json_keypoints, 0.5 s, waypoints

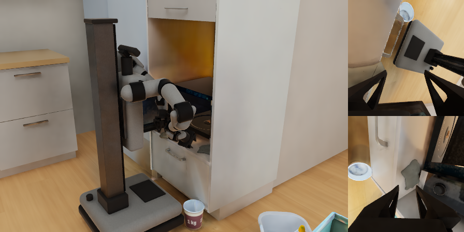R 300 -170 73, 73 15 -67, 65 15 74, 41. L 266 97 75, -23 -28 -93, -85 -41 33, 89. Camera -739 -1424 840, 55 76 -34, 81 -58 0
{"right": {"points": [213.2, -188.4, 153.7, 280.6, -174.6, 50.8, 320.3, -165.5, 96.0]}, "left": {"points": [294.2, 129.9, 186.8, 219.8, 74.7, 93.1, 312.6, 119.0, 56.8]}}

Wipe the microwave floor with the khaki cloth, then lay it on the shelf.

{"right": {"points": [213.0, -188.2, 153.6, 279.9, -174.5, 50.2, 320.4, -165.3, 96.3]}, "left": {"points": [333.6, 132.5, 180.6, 286.1, 71.6, 73.8, 353.6, 154.5, 52.2]}}
